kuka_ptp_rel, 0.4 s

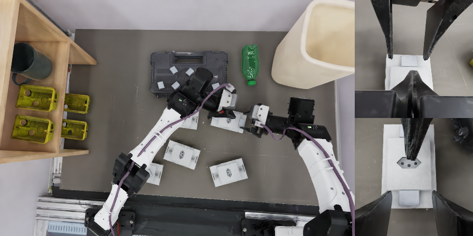R joints -3 110 75 -36 -57 -71, 400 -196 84, 20 84 -51, 98 -22 2, 50. L joints -34 151 136 -27 69 30, 413 -149 112, -29 -92 -25, -95 25 19, 0. Camera 314 -1 861, 11 6 -99, 4 -100 -6

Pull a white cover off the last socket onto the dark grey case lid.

R: PTP_REL {A1 0.14, A2 0.09, A3 0.24, A4 -0.45, A5 0.32, A6 -0.11}
L: PTP_REL {A1 0.00, A2 0.05, A3 -0.05, A4 -0.02, A5 0.00, A6 0.01}
